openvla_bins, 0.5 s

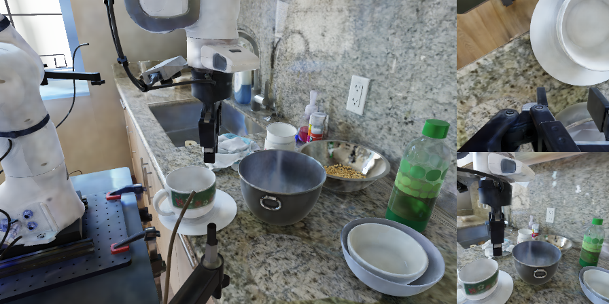R -35 1 597, -4 91 42, 9 -42 90, 41. Camera 631, 0 -89 -45

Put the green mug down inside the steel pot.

106 140 139 131 127 128 116
